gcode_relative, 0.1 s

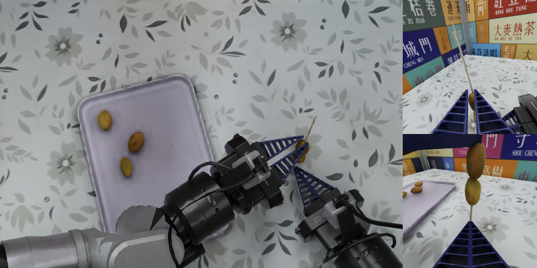R 352 -145 53, 85 50 -18, 51 -86 0, 2. L 376 -136 160, 52 -85 -8, -85 -51 -10, 12. Camera 134 28 1151, 26 -1 -97, -3 -100 0

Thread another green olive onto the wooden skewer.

T1 G91 G1 X0.0 Y0.6 Z1.2 A0.0 B0.0 C0.0 S0.0
T2 G91 G1 X0.3 Y10.4 Z1.5 A0.4 B1.5 C2.2 S38.3
